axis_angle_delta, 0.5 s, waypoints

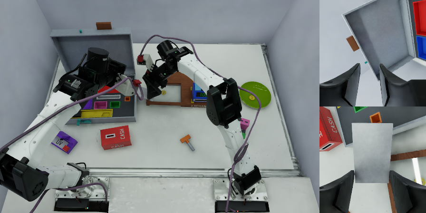R 388 51 121, -12 70 -70, 91 -20 -37, 59. L 371 197 326, 78 -21 -59, -51 32 -80, 31. Camera -166 6 976, 49 0 -87, 1 -100 0

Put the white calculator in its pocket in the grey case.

right position: -3.3 4.9 4.2; rotation: 0.69 0.72 0.09 16.8; gripper: 4.7
left position: -5.5 -1.4 -7.1; rotation: 0.40 0.64 -0.66 12.5; gripper: 3.0
